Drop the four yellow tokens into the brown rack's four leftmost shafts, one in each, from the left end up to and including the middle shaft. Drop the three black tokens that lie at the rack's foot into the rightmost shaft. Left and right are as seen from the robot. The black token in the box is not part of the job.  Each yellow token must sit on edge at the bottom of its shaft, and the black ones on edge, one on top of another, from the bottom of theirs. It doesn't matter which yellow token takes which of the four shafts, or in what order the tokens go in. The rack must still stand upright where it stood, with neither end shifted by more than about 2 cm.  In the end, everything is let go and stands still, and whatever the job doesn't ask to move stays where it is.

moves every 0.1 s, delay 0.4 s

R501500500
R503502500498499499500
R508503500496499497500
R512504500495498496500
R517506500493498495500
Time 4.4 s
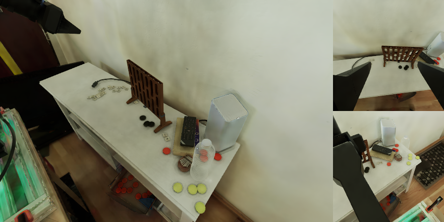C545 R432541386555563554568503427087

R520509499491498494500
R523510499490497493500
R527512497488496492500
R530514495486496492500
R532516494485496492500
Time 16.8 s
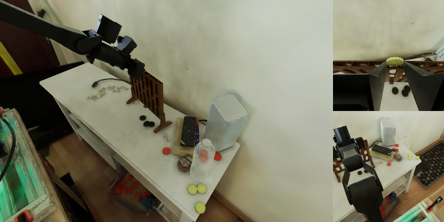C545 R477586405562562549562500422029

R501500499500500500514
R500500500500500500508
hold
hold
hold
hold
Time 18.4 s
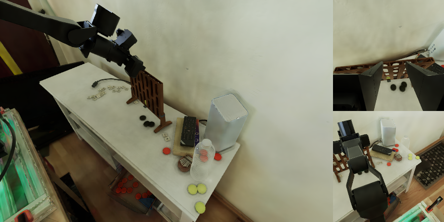C545 R479578396563563545553508416041

R499500502539536526500
R499501501538536526500
R500500500538537526500
R499502500538537527500
R500499500523522515500
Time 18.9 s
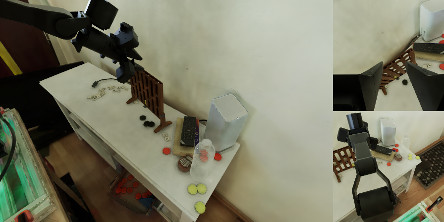C545 R480571387565564542511547412041

R499500501508507505500
hold
hold
hold
R503502498500501501500
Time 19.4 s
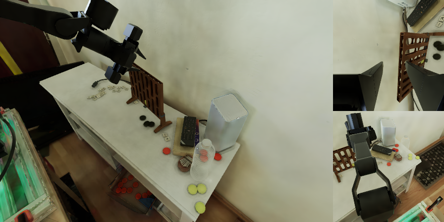C545 R480572387564564542451577459041

R509509492502504503500
R519515485506509507500
R528524476510514511500
R535531468513518513500
R539538459515522515500
R540544451517525517500
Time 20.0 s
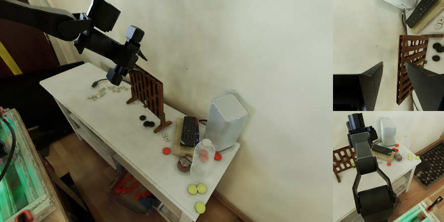C545 R483574385564565541448576461041

R539550442519527519500
R537553436520529518500
R531555432522530518500
R525556430522531517500
R518555430521530516500
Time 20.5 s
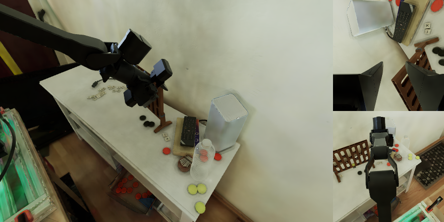C545 R500592364561571534423564504041

R512553433520529514500
R505549438519527513500
R501543446517524511500
R498535456514519509500
R497527468511514506500
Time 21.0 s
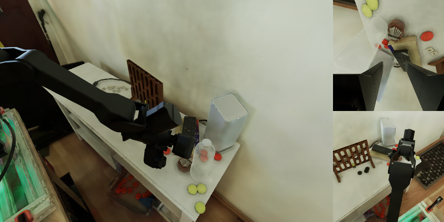C545 R512620329557577530428529563041

R498516481506508503500
R499506494503503501500
hold
hold
hold
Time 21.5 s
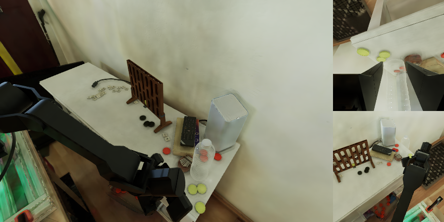C545 R511638307555578529453500588041

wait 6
R505502500
R509504501500501501500
R511506503500502501500
R512506502
R512506502
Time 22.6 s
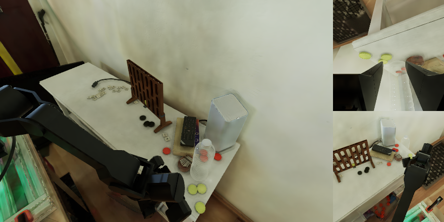C545 R511639306555578530454499589041

R511505502500501500500
R511506502
R511506502500502500500
R511507502
R511508502500502500500
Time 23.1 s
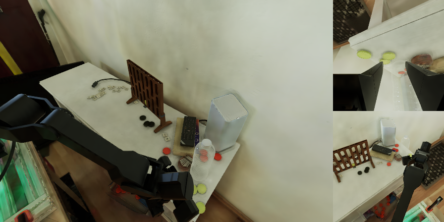C545 R517641307556578529456498590041

R509509501
R508510501
R504509501
R501507500
R500505501
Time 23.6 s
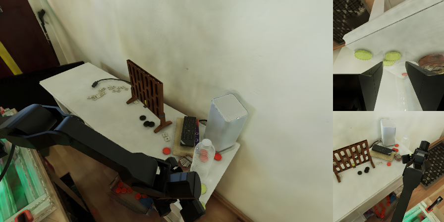C545 R522645307556578527458498591041

R501503501
R500501500500500500484
R500500500500500500484
R499500500500500500494
hold
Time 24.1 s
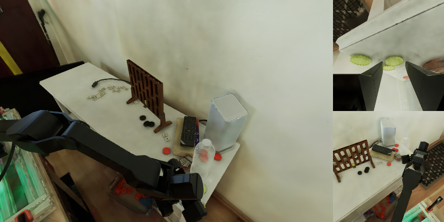C545 R523648308556578527459498591041

hold
hold
R496494503
R494486506499498500500
R487478511496495498500
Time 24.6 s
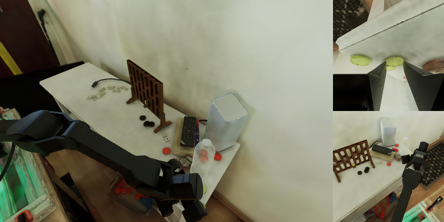C545 R523648308556578527459498591029

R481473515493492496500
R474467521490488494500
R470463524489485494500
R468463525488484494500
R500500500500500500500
